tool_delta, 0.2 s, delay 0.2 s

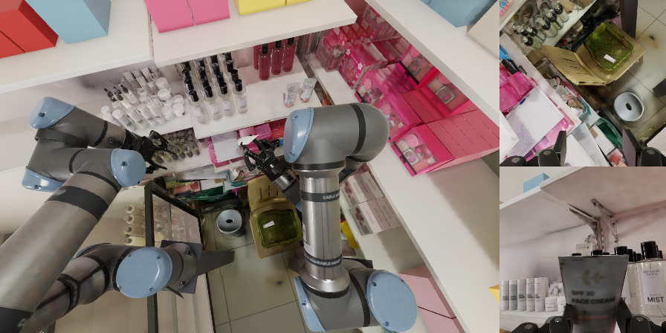R -41 577 365, -67 -30 68, 69 7 72, 43. L -320 566 290, 38 92 9, -45 27 -85, 55. Camera 650, -5 91 41, 100 6 0

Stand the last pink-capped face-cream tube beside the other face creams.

R523607512447450501461 L371614495492487513496
